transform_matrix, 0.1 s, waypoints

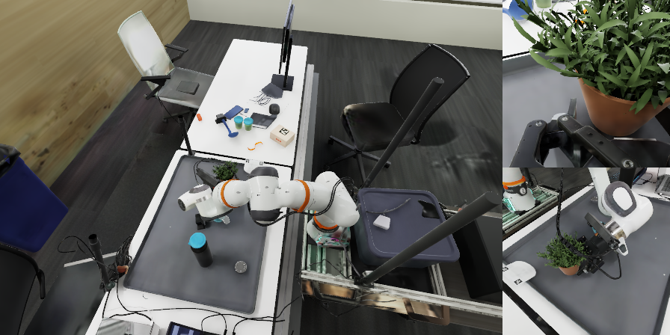R 557 -194 24, -41 -82 -40, -89 45 0, 88. Camera 261 591 1258, 11 -59 -80, -98 -19 1
matrix: -0.178 -0.893 -0.413 0.557 -0.362 0.449 -0.817 -0.194 0.915 0.004 -0.404 0.024; gripper: 0.088

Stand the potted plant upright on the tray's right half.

matrix: -0.179 -0.891 -0.417 0.580 -0.361 0.454 -0.814 -0.147 0.915 0.005 -0.403 0.053
